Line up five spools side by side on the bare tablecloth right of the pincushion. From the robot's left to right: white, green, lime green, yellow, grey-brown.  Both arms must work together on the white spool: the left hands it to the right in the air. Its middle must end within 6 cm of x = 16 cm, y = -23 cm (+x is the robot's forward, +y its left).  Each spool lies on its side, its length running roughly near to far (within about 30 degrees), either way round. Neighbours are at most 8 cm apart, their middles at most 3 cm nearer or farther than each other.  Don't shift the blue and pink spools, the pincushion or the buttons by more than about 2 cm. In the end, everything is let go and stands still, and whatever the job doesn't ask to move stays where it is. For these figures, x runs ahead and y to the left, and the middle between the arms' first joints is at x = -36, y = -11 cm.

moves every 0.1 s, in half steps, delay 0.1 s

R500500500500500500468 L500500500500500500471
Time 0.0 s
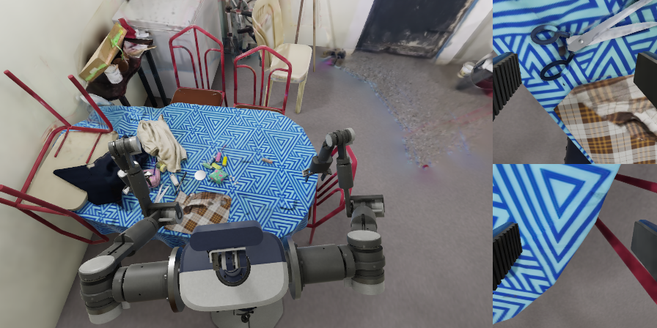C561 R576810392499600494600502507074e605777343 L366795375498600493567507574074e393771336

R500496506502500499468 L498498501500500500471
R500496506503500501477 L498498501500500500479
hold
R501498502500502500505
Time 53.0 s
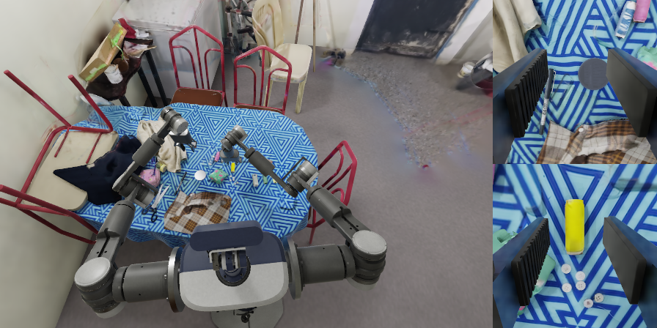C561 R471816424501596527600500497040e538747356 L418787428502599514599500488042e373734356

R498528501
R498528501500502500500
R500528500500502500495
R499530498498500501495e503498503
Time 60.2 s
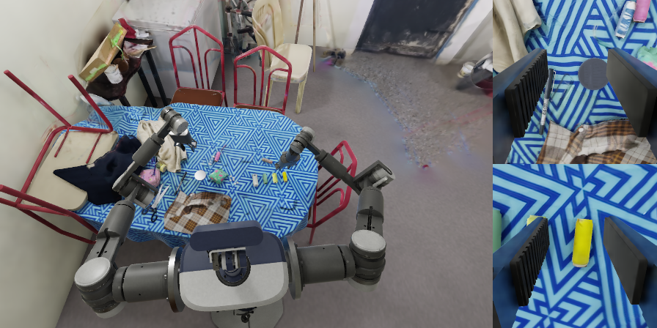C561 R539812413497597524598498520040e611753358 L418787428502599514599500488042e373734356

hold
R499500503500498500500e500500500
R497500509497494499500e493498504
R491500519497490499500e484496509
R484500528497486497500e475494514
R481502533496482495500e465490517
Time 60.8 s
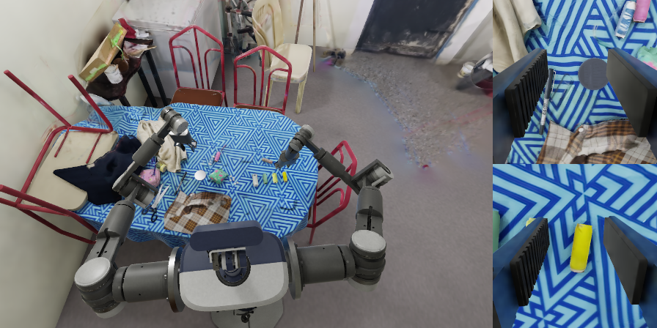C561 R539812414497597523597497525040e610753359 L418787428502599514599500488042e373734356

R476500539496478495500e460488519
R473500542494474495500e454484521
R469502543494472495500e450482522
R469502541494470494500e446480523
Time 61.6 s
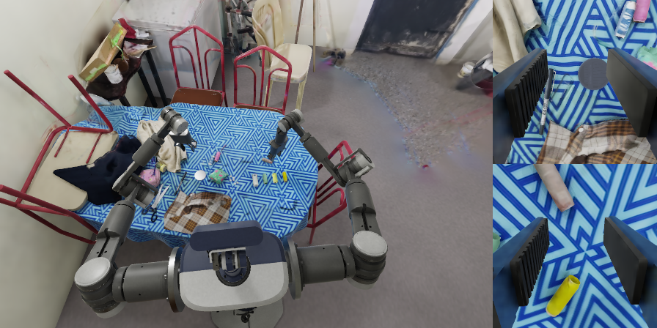C561 R529814431498599511575494565040e589745367 L418787428502599514599500488042e373734356

R472504517490466495500e442472514
R472504511491468497500e445472511
R475504506492470496500e450474509
R478504503493474498500e456476505
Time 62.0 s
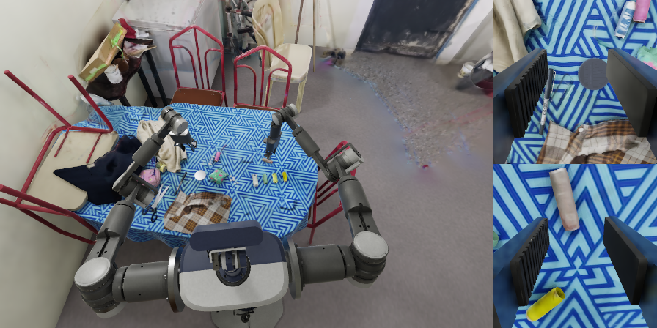C561 R524816434499600504556497583040e578739370 L418787428502599514599500488042e373734356

R482504502493478498500e463478503
R487504498495482497500e468480504
R489500497496486499500e478486503
R494500500497492499500e485492500
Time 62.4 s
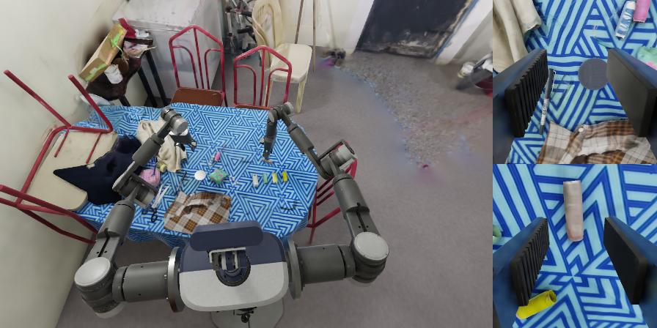C561 R520816434500600500543500590040e571735371 L418787428502599514599500488042e373734356

R496500499e494498500
hold
hold
hold
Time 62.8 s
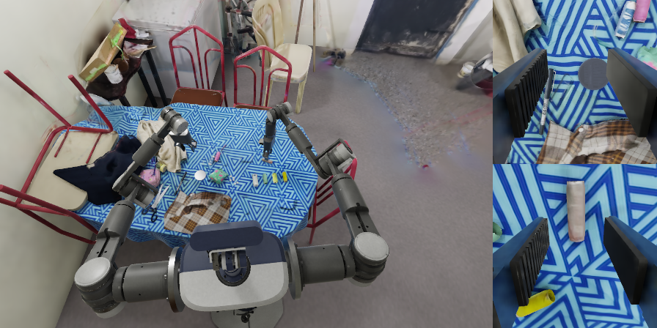C561 R520817434501600499541501591040e569734371 L418787428502599514599500488042e373734356

hold
R498512501
R498524501500498500500
R498528501
R497530499
R497530499500498500495
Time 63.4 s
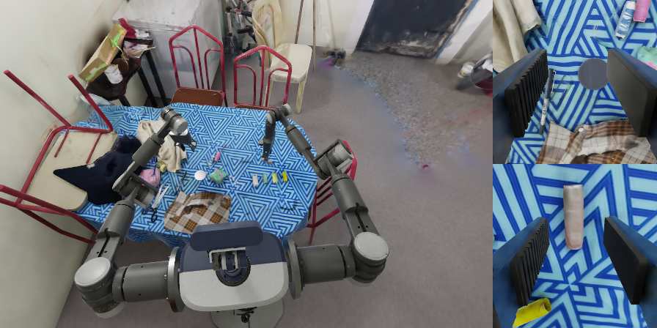C561 R520821435501600500540500592040e568736371 L418787428502599514599500488042e373734356

R499530498500498500495
R501530497498500501494
R501524497
R499520498500500500494
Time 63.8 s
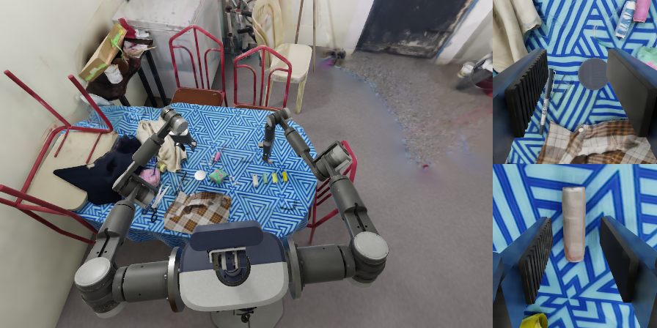C561 R520826435500600499539501592035e567737370 L418787428502599514599500488042e373734356

R500518500500500500495
R500514500500500500494
R499510498500500500494
R499504498500500500495
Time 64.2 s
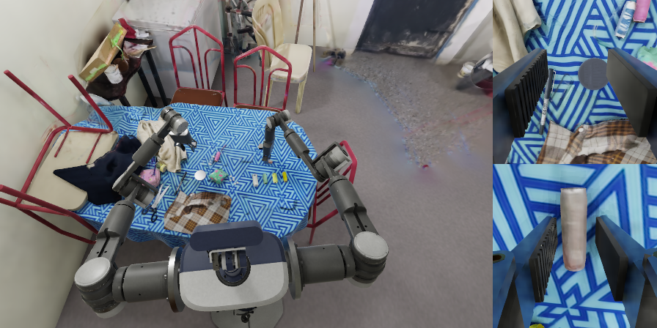C561 R520830435500600499539501592027e566738369 L418787428502599514599500488042e373734356

R499502498500500500494
R500502500500500500494
R500500500500500500494
R500500500500500500494
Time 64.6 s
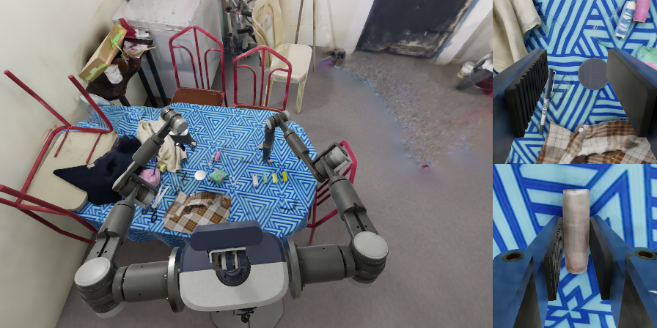C561 R519830434500600499539501592018e566739369 L418787428502599514599500488042e373734356

R500500500500500500495
R500500500500500500495
R500480500500500500507
R502460499
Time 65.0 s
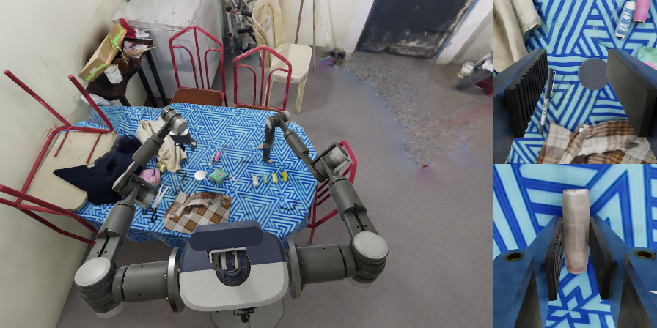C561 R519830434500600499539501592018e567739369 L418787428502599514599500488042e373734356

R511438496500508500500
R520424492500518500500
R527438492502518499500
R527456492502516499500
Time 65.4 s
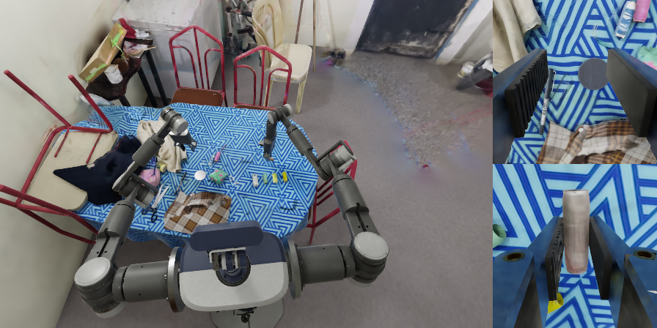C561 R521817432500600498546502589018e571737370 L418787428502599514599500488042e373734356

R519478494502508499500
R506494500
hold
hold
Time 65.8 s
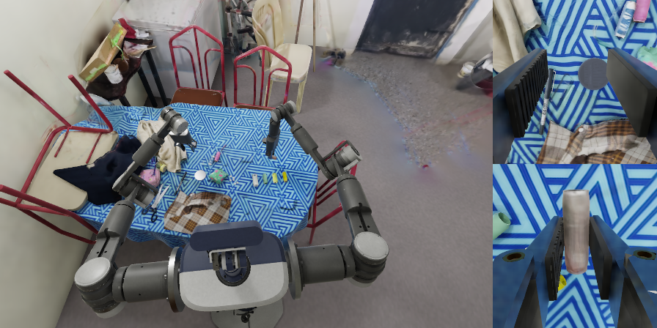C561 R524812431500600500551500586018e576737371 L418787428502599514599500488042e373734356

hold
R500502494498504501500e504508499
R503508482497512503500e510526493
R508516466495524506500e520550483
R520522456495534506500e530570474
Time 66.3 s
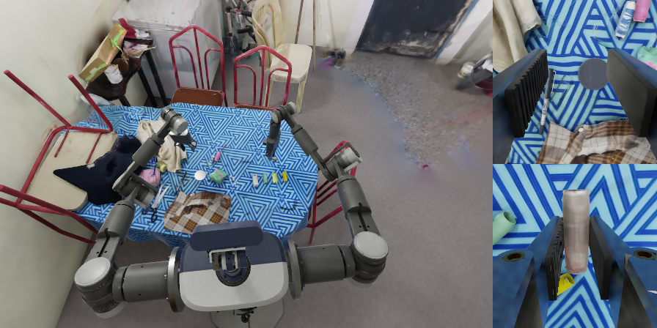C561 R524813428499600498557502582018e577741369 L418787428502599514599500488042e373734356

R538526453495544504500e533584465
R557526453497554503500e537588457
R575524452498562501500e542592447
R591524455499562498500e542584445
